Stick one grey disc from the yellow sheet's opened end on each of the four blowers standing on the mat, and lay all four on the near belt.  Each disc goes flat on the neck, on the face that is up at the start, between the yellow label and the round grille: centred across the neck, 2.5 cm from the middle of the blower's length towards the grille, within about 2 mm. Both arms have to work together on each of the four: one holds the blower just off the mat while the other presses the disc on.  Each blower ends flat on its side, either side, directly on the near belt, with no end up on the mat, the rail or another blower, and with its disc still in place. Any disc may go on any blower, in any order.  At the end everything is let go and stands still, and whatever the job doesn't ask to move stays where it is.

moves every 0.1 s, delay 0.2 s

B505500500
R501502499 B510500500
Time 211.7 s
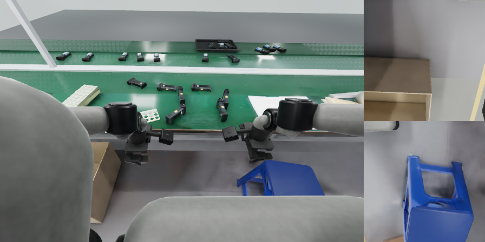C546 R564614327500600502500498600089e619528274 L469617324496600501505501400089e419528269

R501502499 B515500500
B518500500
B519500500
B519499500
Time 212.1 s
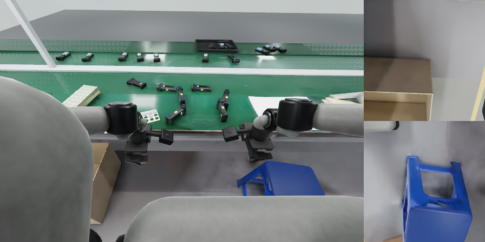C546 R564614328500600502500498600089e619528274 L469617325496600501505501400089e419528270

B519499500
B519499500
B519499500
B519499500
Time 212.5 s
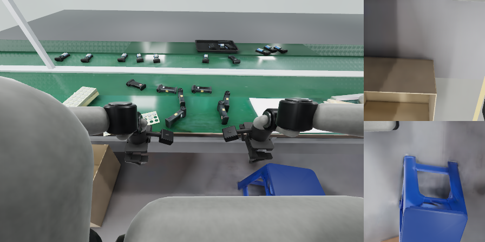C546 R559609327500600502502498600089e613523272 L464611325497600501503501400089e413523271

B519499500
B519499500
B519499500
B520499500
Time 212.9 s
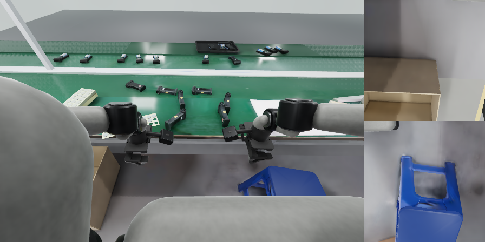C546 R560615323500600502501498600089e615528269 L465617321497600501504501400089e414529267

B520499500
B520499500
B519498500
B519498500
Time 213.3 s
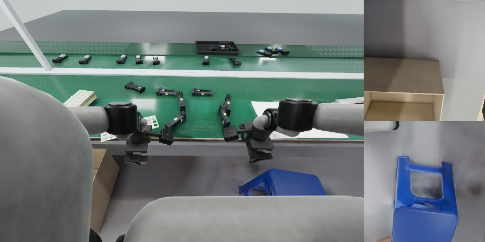C546 R561615324500600502502498600089e616528270 L467617322497600501504501400089e416528268

B519498500
B519499500
B519499500
B519499500
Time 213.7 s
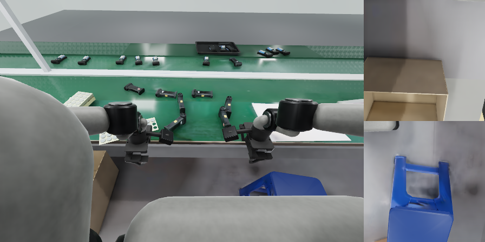C547 R562615320500600502501498600089e617529266 L468618318497600501504501400089e417529264

B519499500
B519499500
B519499500
B519499500
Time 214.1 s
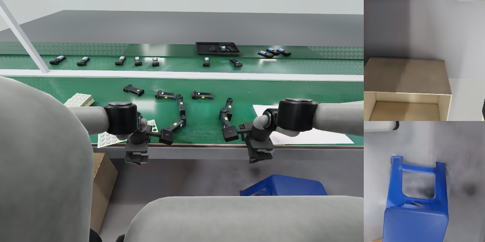C546 R561615323500600502502498600089e616528269 L467617322497600501503501400089e415528267

B519499500
B519499500
B519498500
B519498500
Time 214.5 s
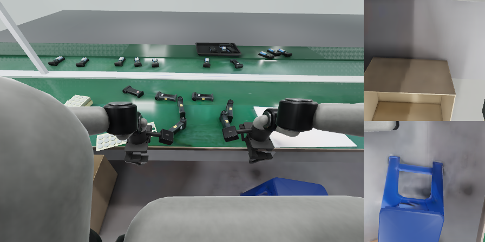C546 R560615324500600502501498600089e615528270 L466617322497600501504501400089e415528268

B519498500
B519499500
B519499500
B520499500
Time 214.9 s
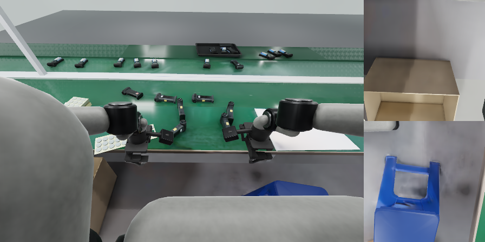C546 R564617326500600502502498600089e618530272 L469619324497600501504501400089e418531270

B520499500
B520499500
B519499500
B519499500
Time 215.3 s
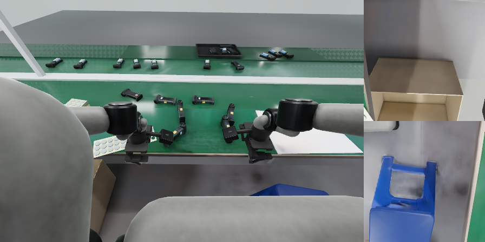C546 R564612324500600502502498600089e618525270 L469614323497600501503501400089e418525269

B519499500
B519498500
B519498500
B519498500
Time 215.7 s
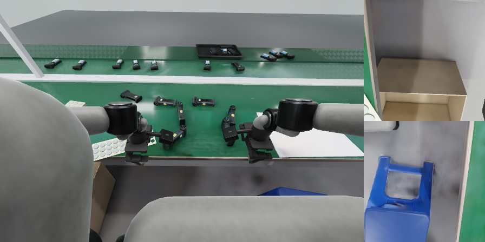C546 R559614320500600502500498600089e615527267 L465616317496600501505501400089e415528262

B519499500
B519499500
B519499500
B519499500
